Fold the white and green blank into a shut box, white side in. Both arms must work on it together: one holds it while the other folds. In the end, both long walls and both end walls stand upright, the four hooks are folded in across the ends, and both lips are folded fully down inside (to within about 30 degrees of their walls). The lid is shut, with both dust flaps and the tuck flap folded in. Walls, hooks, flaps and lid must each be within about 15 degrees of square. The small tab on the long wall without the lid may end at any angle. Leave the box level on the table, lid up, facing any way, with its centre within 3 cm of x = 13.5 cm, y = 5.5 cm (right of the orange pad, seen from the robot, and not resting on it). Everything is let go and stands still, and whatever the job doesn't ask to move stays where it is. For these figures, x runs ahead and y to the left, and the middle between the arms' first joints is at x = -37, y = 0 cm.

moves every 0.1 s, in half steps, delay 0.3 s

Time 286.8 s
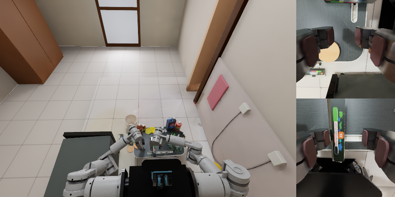C549 R533871381501600499600499503083e604758342 L497860382520598501504500400057e420776327

R486504496500502500500 L478482510
R486506496 L479482508
R488506497 L482484507501500498500
R492508499500500500493e498494504 L482486507e476496505
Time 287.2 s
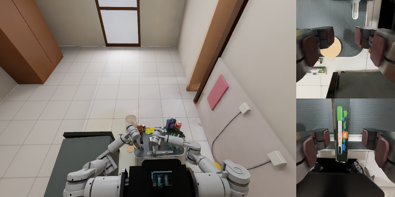C549 R530872380501600499600499502083e601757341 L493856384521598500504499400057e417775327

R496512498500500500493e502496505 L479484508
R501516498 L478482510501500498500
R498516499 L480482511
R498516499 L479484508501500498500
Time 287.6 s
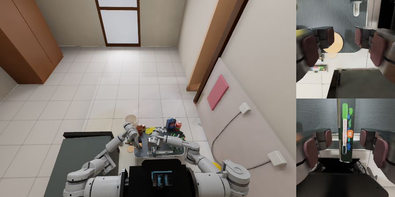C549 R528874379501600499600499502075e599757341 L489853385522597500503499400057e413774329

R498514499 L482486507
R500514500500500500495 L482486507
R500514500500500500495 L481484509501500498500
R500516500 L480482511
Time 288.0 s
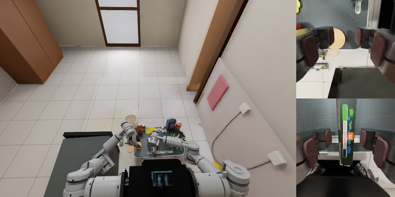C549 R528877380501600500600499501075e598757341 L485849387524597501504500400057e410773329

R501514498 L481484509499500497500
R501512498e505496504 L483486508
R502512501e504494506 L483488508
R506510502 L487490505
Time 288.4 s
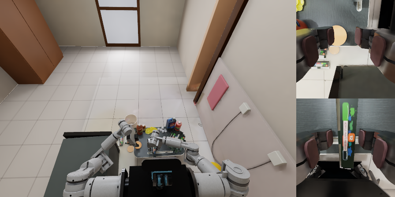C549 R527880380501600499600499501069e597757340 L481846389525597500504499400057e407772330

R502506501 L487490505501500498500
L489490506
L489492506
L491492505
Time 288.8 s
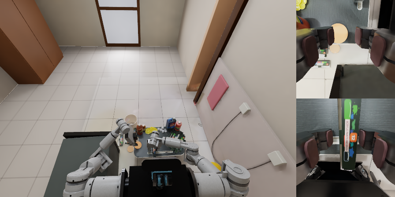C549 R527881379501600500600500502069e597757340 L478843390526596500504499400057e405771331

L492492503
L492494503
Re508494508 L492494503501500498500
Re507492509 L494494504
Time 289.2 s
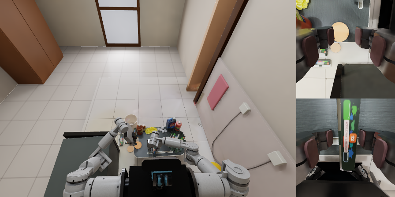C549 R527881379501600500600499502069e597757340 L476841391526596500504499400057e404770331

R503498503 L495496502
L495498502
L495498502
L495496502
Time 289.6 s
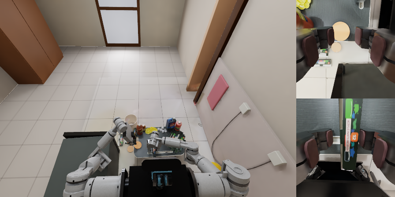C549 R526882379501600499600499502069e597756341 L475840391527596501504500400057e403770331

L496496500
L497498501
L497498503
L495496502
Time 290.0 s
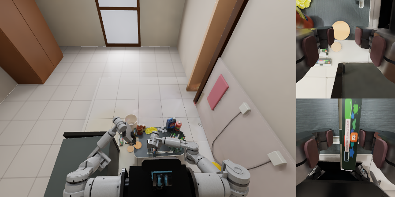C549 R527881379501600499600499502069e597756341 L474840392527596501504500400057e402770332

L496496500
L497498501
L497498503501500498500
L497498503
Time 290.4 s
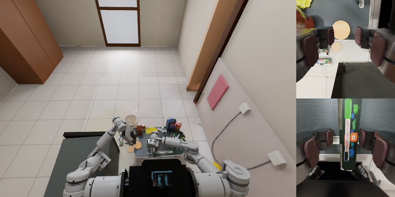C549 R527881379501600499600499502069e597756341 L473839392527596501504500400057e402769332

L497498501e510504498
L497498501e510504498
hold
hold
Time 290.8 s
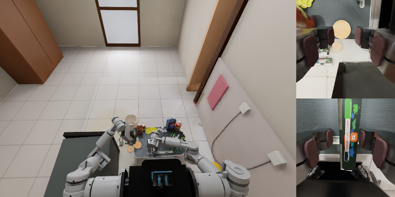C549 R527881379501600499600499502069e597756341 L472838393528596502504500400057e401769332

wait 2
R500500500500500500496
hold
R503500499
hold
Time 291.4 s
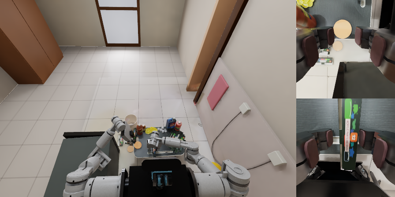C549 R527881379501600499600499502066e597756341 L472838394528596502504501400057e402770332

R502500501500500500494
hold
hold
hold
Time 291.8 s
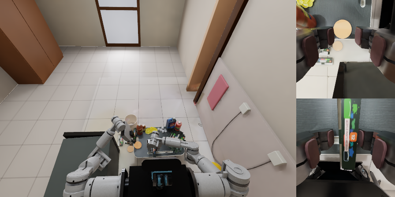C549 R527881379500600499600500502056e597756341 L472838394528596502504501400057e402770332

hold
hold
hold
hold
